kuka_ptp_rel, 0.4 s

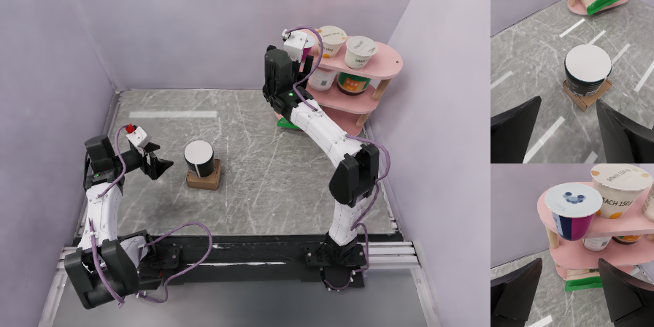R joints 31 107 104 -7 56 5, 509 -162 373, 90 -43 -9, -43 -90 4, 83. L joints 18 57 38 -15 63 29, 282 252 215, 64 -73 -26, -75 -66 2, 79. Camera -187 17 949, 51 -3 -86, -2 -100 3

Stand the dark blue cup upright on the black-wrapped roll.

R: PTP_REL {A1 -0.54, A2 -0.22, A3 -2.63, A4 4.86, A5 -0.61, A6 -2.09}
R: GRIP(82.4)
L: PTP_REL {A1 0.00, A2 0.00, A3 0.00, A4 0.00, A5 0.05, A6 0.00}
L: GRIP(80.0)
